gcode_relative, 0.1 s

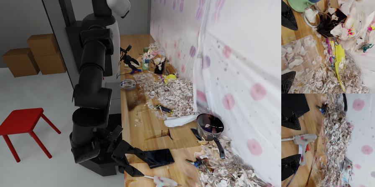R 177 -616 81, 77 -52 -37, -53 -85 9, 58. L 266 337 94, 78 -22 -58, -28 -96 -2, 92. Camera 115 -909 742, 10 79 -61, 99 -13 0

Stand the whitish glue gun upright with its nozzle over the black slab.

T1 G91 G1 X1.8 Y0.3 Z-1.0 A0.0 B0.0 C0.0 S57.2
